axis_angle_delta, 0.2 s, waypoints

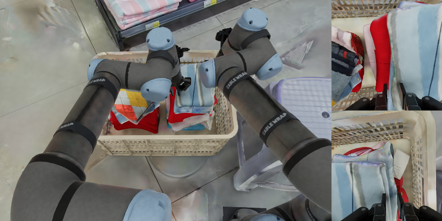R 554 -128 361, 0 18 -98, -1 -98 -18, 22. L 482 25 358, 0 -17 -99, -2 -99 17, 23. Camera 56 42 1164, 40 2 -92, 3 -100 -1

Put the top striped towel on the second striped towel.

right position: 0.0 0.0 0.6; rotation: -0.32 -0.21 0.92 0.1; gripper: 2.2
left position: 0.0 0.0 0.6; gripper: 2.2
